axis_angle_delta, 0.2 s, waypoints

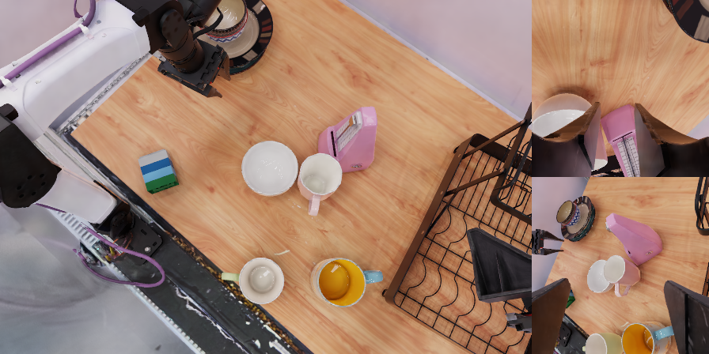R 323 -188 358, 73 62 -30, 38 -72 -58, 86. L 338 301 150, 21 6 -97, 95 20 22, 32. Camera 132 2 763, 19 17 -97, 65 -76 0

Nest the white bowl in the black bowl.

right rotation: -0.07 -0.70 0.71 0.1
left position: -1.6 -3.7 0.0; rotation: -0.04 -0.24 -0.97 8.2; gripper: 3.2
